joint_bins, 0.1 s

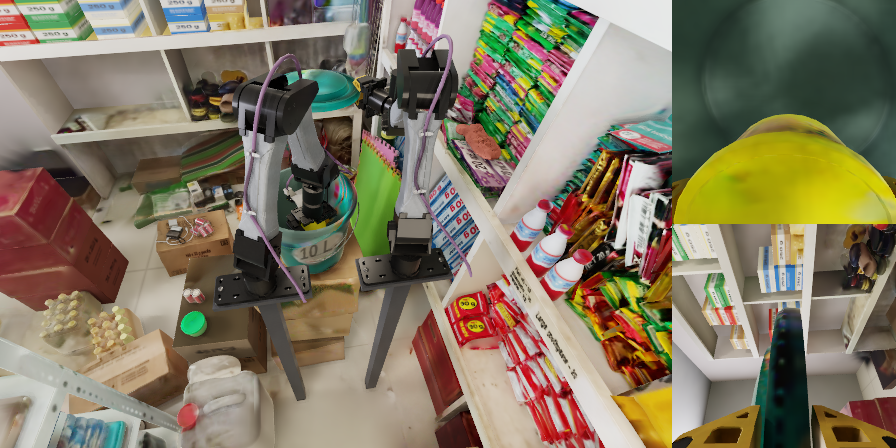R joints -10 116 58 58 -40 93, 527 -147 186, 87 49 -2, -5 4 -100, 21. L joints -32 115 41 -14 -7 -61, 234 35 -84, 9 9 -99, 49 -87 -3, 81. Camera -373 54 638, 64 -10 -76, -15 -99 0

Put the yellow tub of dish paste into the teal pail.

128 128 128 128 128 128 0 128 133 128 134 127 128 110
